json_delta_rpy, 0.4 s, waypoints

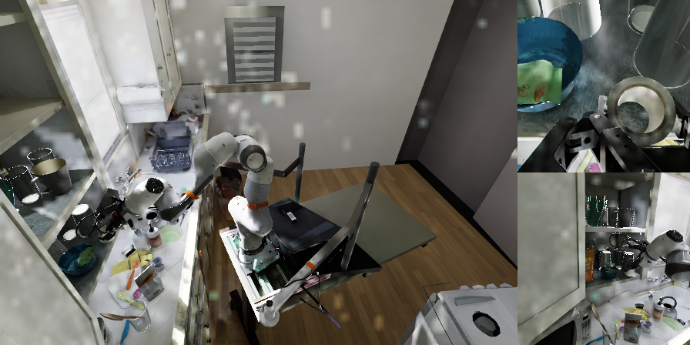R 601 -87 417, 70 -26 -67, -33 -95 2, 58. Camera 330 841 1250, -33 -74 -59, -91 41 0

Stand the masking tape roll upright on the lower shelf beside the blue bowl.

{"arm": {"position": {"x": 3.8, "y": 3.5, "z": 2.3}, "rotation": {"roll": 1.0, "pitch": -0.8, "yaw": 1.2}, "grip": 0.21}}
